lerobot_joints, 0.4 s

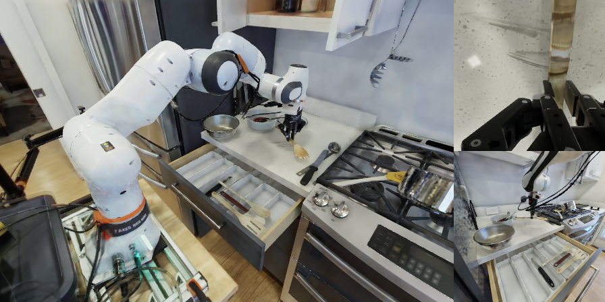R joints 4 56 -4 -68 5 128 113, 778 10 57, 6 1 -100, 91 -42 5, 19. Camera -41 -505 637, 52 63 -58, 76 -64 -2
{"j1.pos": 3.6, "j2.pos": 55.6, "j3.pos": -4.3, "j4.pos": -68.2, "j5.pos": 4.7, "j6.pos": 127.9, "j7.pos": 113.2, "grip.pos": 22}

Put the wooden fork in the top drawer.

{"j1.pos": 3.7, "j2.pos": 39.6, "j3.pos": -3.9, "j4.pos": -94.7, "j5.pos": 4.0, "j6.pos": 136.8, "j7.pos": 106.6, "grip.pos": 0}
